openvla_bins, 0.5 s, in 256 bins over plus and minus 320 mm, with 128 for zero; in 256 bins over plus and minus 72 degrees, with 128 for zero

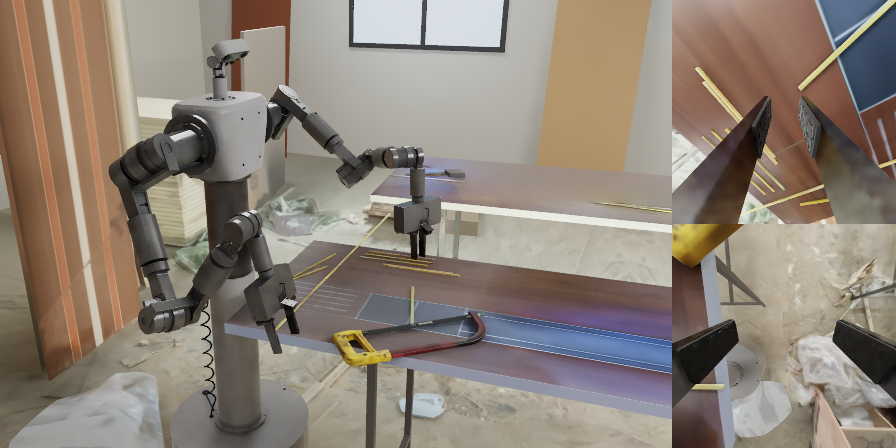R -127 290 1560, 25 94 23, -35 31 -88, 94. L 261 95 1956, 5 96 29, -78 22 -59, 27. Camera 867, 0 -94 -34

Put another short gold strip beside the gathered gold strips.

128 128 128 128 128 128 253 120 158 103 105 181 137 71
